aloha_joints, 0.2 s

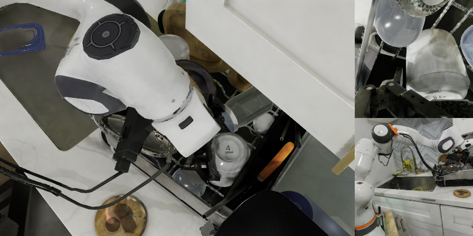R joints 38 36 -51 -92 34 143 -4, 789 -57 122, 45 -14 -88, 32 95 1, 87. Camera 692 -313 780, 3 46 -89, 100 -7 0
[0.671, 0.629, -0.888, -1.603, 0.600, 2.492, -0.067, 0.99]

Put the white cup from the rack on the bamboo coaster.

[0.658, 0.657, -0.878, -1.585, 0.613, 2.528, -0.071, 0.99]
